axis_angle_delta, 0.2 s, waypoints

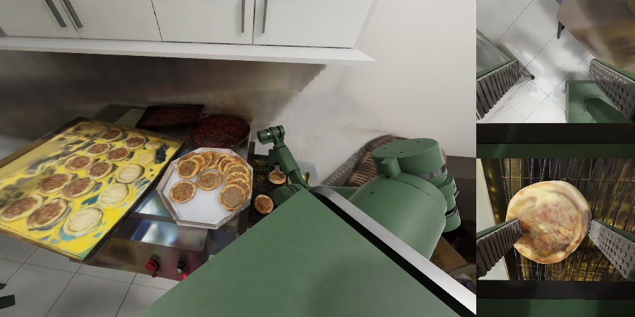R 466 -588 5, -6 -7 -100, 65 76 -9, 85. L 446 430 268, 30 -2 -95, -1 -100 2, 85. Base. Head -36 45. Camera 99 -35 792, 57 -42 -71, -59 -81 0

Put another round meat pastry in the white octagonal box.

right position: 0.0 0.0 0.0
left position: 0.0 0.0 0.0; rotation: -0.81 -0.01 0.58 0.1
